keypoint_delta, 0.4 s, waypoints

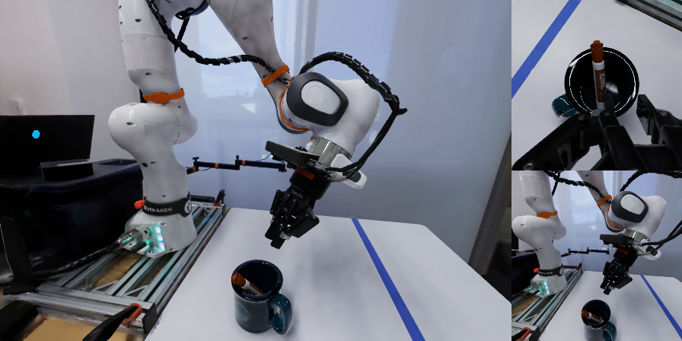R 40 253 372, -51 84 -18, -33 1 95, 29. Camera 414, 0 28 96, 100 0 0

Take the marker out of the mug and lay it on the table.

R488523482504496485491494489
